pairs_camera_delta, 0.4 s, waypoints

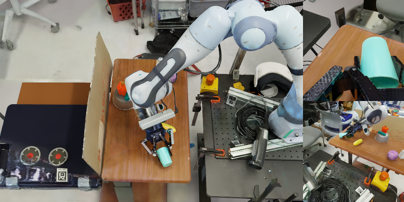R 50 218 1297, 36 93 10, -90 37 -23, 48. Camera 1250, 0 -52 -85

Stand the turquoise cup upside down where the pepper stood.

position x=+2 y=-3 z=+0 rotation rx=+0.6 ry=-0.1 rz=+0.0 grip=-40
